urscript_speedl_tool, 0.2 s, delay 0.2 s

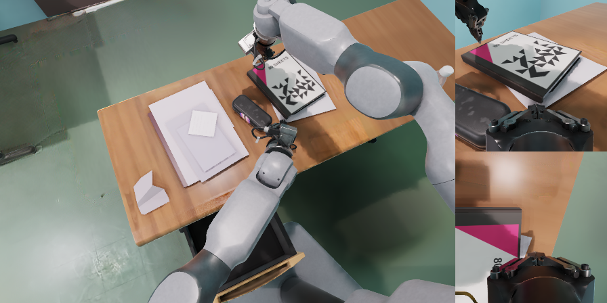R 125 743 642, 3 93 36, -62 -26 74, 0. L 199 757 389, 26 58 78, 95 0 -32, 0. Camera 1024, 1 94 34, 100 -1 0

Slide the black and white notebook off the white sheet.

speedl(in_tool([-0.002, -0.089, -0.032, 0.00, 0.00, 0.01]), a=5) # right
rq_move(255) # right
speedl(in_tool([0.000, 0.000, 0.000, 0.00, 0.00, 0.00]), a=5) # left
rq_move(253) # left
